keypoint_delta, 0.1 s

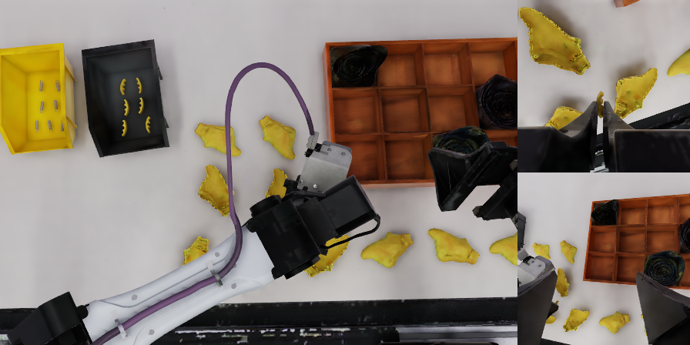R 250 559 135, -22 42 88, 96 27 11, 87. L 72 772 65, 19 93 31, 94 -9 -32, 6. Camera 863, 0 98 19, 100 0 0

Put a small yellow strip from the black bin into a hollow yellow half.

R500500500 L522501483490502502501501497
